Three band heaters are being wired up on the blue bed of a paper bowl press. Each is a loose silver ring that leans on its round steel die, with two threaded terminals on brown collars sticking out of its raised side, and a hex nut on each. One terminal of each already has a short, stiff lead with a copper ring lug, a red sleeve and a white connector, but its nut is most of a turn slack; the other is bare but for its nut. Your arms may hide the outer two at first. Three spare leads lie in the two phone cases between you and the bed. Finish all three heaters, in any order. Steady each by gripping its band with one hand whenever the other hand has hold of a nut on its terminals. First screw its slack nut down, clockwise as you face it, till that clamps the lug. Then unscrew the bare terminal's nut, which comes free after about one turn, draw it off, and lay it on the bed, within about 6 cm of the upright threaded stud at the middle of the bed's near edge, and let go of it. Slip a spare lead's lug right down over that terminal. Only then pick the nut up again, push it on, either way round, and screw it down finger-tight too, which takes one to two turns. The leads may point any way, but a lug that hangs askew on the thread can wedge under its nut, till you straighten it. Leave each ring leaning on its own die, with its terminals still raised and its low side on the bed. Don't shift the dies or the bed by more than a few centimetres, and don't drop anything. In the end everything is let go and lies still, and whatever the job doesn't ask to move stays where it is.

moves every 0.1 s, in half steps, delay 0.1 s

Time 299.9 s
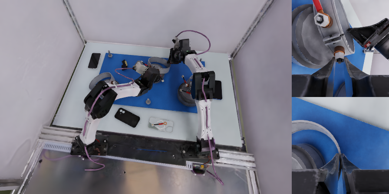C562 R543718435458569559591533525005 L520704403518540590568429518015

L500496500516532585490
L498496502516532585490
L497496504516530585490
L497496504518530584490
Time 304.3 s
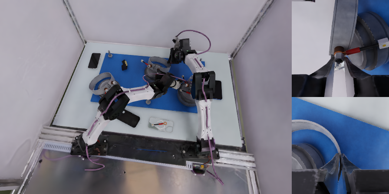C562 R543717435459569559591533525005 L523704403516539591488592462018

L502508500499502492490
L504508498499500492490
L504508498499500492490
L504506498497500492490
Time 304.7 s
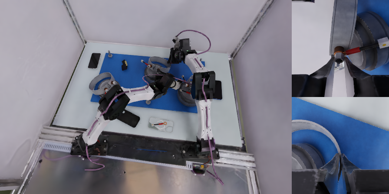C562 R543717435459569559591532525005 L523704402516539591488592463017

L502506500497500492490
L504504498497500494490
L504504498
L502504498
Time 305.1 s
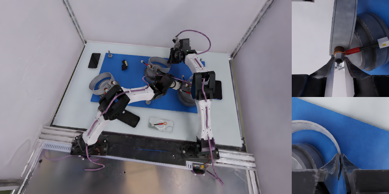C562 R543717435459569559591532525005 L523704402516538591491592463017

hold
hold
hold
hold
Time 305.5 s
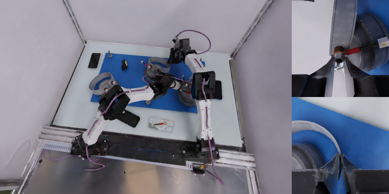C562 R543717435459569559591532525005 L523704402516538591492592462017

hold
L502500500500502500519
L502500500500502500519
L500500500500502500518
L496496500
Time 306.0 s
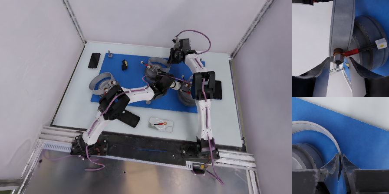C562 R543717435459569559591533525005 L524705402519540590491592461036

L494494503
L494492503
R502504500 L496492502
R502504500 L496492502
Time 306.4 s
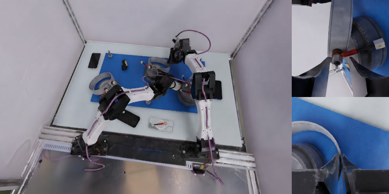C562 R543717435459569559591533525005 L524706402519540590491592461036

R502504500 L494492503
R502502500 L494494503
L496494502
L496494502
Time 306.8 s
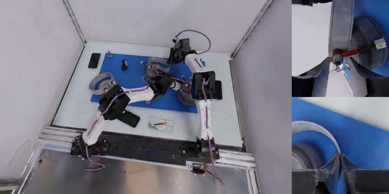C562 R543717435458569559591533525005 L524705402519539590491592462036

L496496500
L498496500
hold
hold
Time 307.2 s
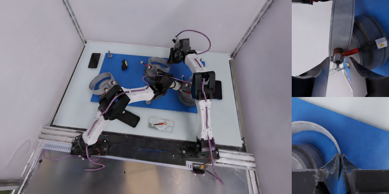C562 R543717435458569559591533525005 L524705402518539590491592462036

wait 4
R502502498500500500540 L499494490500500500507
R502502498500500500540 L495488478500500500507
R507494495500498498540 L494482464500500500505
R512492480494498497516 L493470455
R519476476489496495512 L487452461496494480500
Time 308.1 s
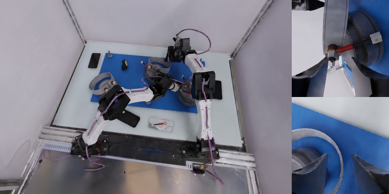C562 R543715438458565563591533526052 L521707399516541590488591461042

R521456475489496495506 L482448470492486465500
R517452474501486488500 L463448478484480454500
R509454475512474478500 L447454480478476450500
R504464467517466470500 L425462481474476453500
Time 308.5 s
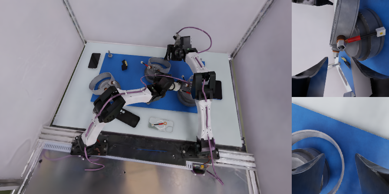C562 R543713438458566563591531528058 L519699395517541590506591458042

R496448466524460467500 L415464482470476451500
R495436474525466473500 L434478484475484463500
R489420477529468474500 L435482480476486465500
R481416478531466472500 L435488478476486467500
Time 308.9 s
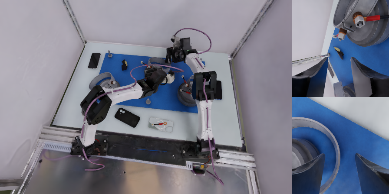C562 R544712436458566562589518541058 L508692394515544588529583453042

R481428474527470473500 L437496475476488471500
R479428472527470473500 L425488479476486469500
R480432470525470471500 L421484479478486466500
R484432468525472471500 L421486477478486466500
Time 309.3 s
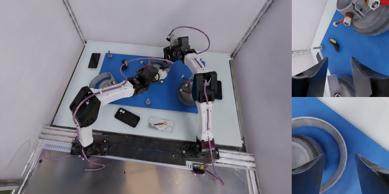C562 R539706434456563564584505554058 L496689392514550586544574449042

R480430466527474471500 L417490478478486466500
R477428462526474469500 L419494480478486466500
R475428463526474469500 L417502478476486469500
R472426465528474468500 L415506478474486469500
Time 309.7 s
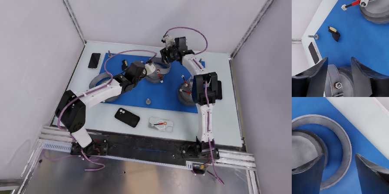C562 R534701430455561565577490563058 L482685391514553584559563450042

R473432461528474468500 L417510478474486469500
R473436459526476469500 L417512476474486467500
R471436457526476469500 L417518476476486467500
R471436457528476468500 L419522476476486467500
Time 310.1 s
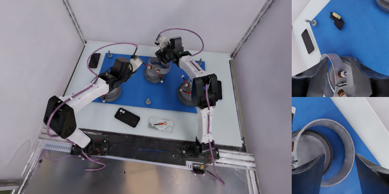C562 R527695426454558567567473569058 L464684390512558581574549454042

R468436453528476468500 L421524477476486469500
R468440451528478468500 L425528479476486469500
R466440452528478466500 L427532481476488467500
R466444452528478466500 L427534479476488467500
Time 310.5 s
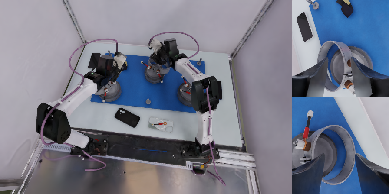C562 R520691421453555569557460572058 L451685389511561578584537460042

R466446450528478466500 L429538480476486467500
R466450448528480466500 L431540482476486465500
R468452447528482466500 L439540481478488466500
R463454446528482466500 L440546483478486464500
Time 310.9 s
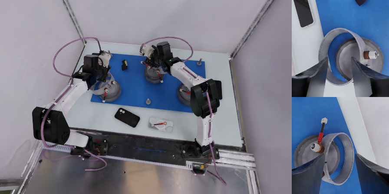C562 R512687415452553570543445572058 L435689389509566575592523468042

R461456444530480466500 L444550483478486464500
R466460450528482466500 L452548486478486464500
R463464446530482464500 L452558488476484465500
R459464442532482464500 L454570489473482463500
